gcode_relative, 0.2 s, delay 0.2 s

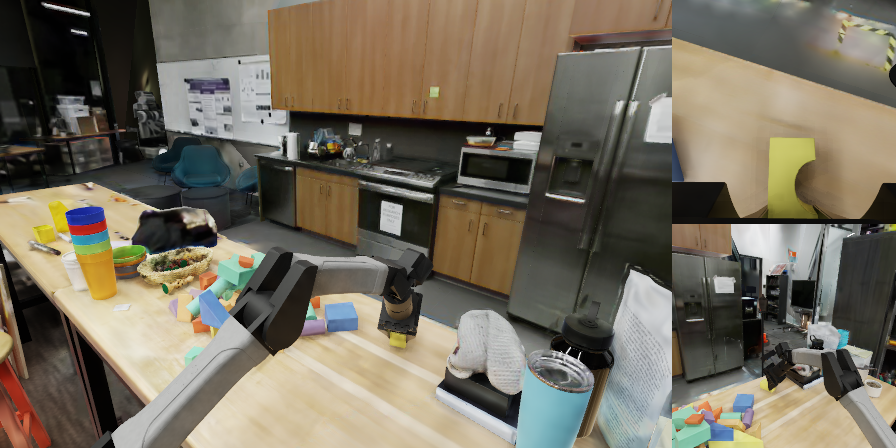R 582 -190 25, 65 10 -75, 14 -99 -1, 33. Camera -136 -382 556, 85 42 -33, 45 -89 1

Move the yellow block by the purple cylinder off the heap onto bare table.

G91 G1 X-0.2 Y-0.1 Z-0.3 A0.0 B0.0 C0.0 S25.5
